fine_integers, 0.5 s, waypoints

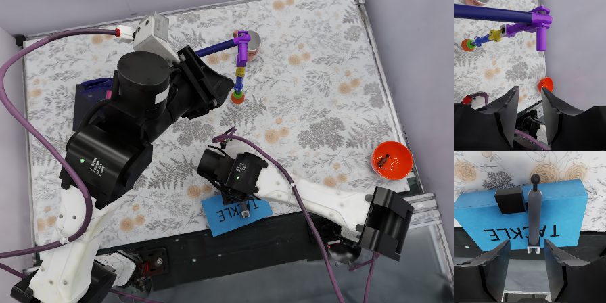R 137 -24 87, 2 4 -100, 2 -100 -4, 41. L 327 -15 397, 63 -60 -49, -11 -70 71, 28. Camera 116 9 883, 18 -3 -98, -18 -98 0
13742,-2418,8720,-31029,-357,-279,4112,32688,-1479,39672,21964,2014,8388,2807

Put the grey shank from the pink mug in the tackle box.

13294,-3127,5455,-31345,-359,9,4078,32693,-1488,39653,21986,2022,8372,2800
